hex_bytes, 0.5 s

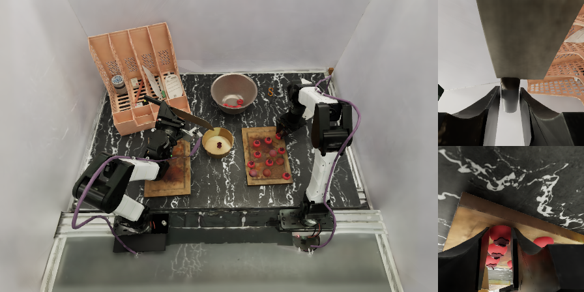R 268 937 575, -1 100 -3, 52 -2 -85, 26. L -206 747 576, 12 -4 99, -31 95 8, 22. Camera 971, -1 88 48, 100 1 0

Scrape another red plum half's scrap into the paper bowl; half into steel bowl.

56B6B2613814780934BB4800800800800800800FFF
